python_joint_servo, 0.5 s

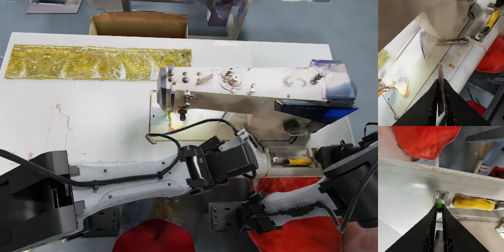R joints -65 101 57 -41 -14 107, 170 -490 14, 25 3 -97, -15 99 -1, 12. L joints -74 98 63 -22 -22 -10, 171 -157 97, 49 -40 -78, -80 -57 -21, 12. Camera -2 -2 723, 36 -9 -93, -4 -100 9
right.servo_j([-1.128, 1.759, 0.995, -0.718, -0.250, 1.867])
right.gripper.move(0.012)
left.servo_j([-1.295, 1.706, 1.098, -0.376, -0.377, -0.167])
left.gripper.move(0.012)

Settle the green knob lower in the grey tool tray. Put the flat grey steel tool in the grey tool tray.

right.servo_j([-1.126, 1.764, 0.999, -0.728, -0.252, 1.870])
right.gripper.move(0.027)
left.gripper.move(0.000)
